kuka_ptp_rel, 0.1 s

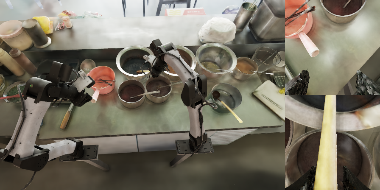R joints 24 122 121 -77 -4 -18, 411 -131 160, 15 15 -98, 67 -74 -1, 32. L joints -23 67 91 -87 9 25, 200 222 305, 37 -32 -87, -75 -65 -8, 56. Camera -193 -22 959, 50 -3 -87, -6 -100 0

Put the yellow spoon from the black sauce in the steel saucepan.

R: PTP_REL {A1 0.03, A2 -0.03, A3 0.04, A4 -0.06, A5 -0.08, A6 -0.15}
R: GRIP(30.3)
L: GRIP(55.6)
